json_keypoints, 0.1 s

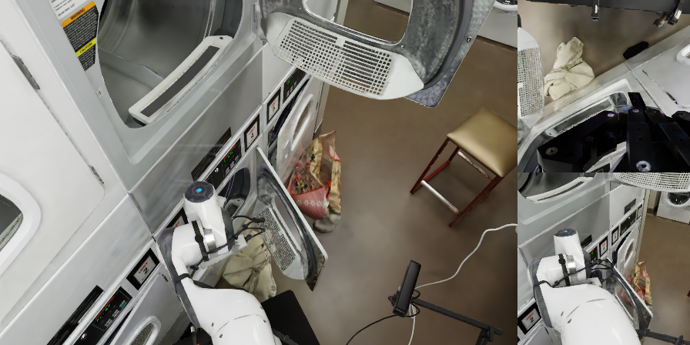R 315 -61 1132, -4 2 -100, -6 100 3, 0. Camera -129 -7 2260, 48 -23 -84, -43 -90 0
{"arm": {"points": [319.5, -63.9, 1252.0, 315.6, -71.0, 1131.8, 314.5, -51.0, 1132.4]}}

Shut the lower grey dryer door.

{"arm": {"points": [328.3, -93.0, 1235.4, 325.8, -100.0, 1115.2, 325.0, -79.9, 1115.7]}}
